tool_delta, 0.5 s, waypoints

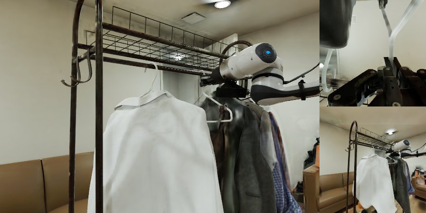R 200 -132 954, -39 14 91, -92 0 -39, 8. Camera 803, 0 -4 100, 100 2 0

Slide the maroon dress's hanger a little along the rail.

R501505502502500500492
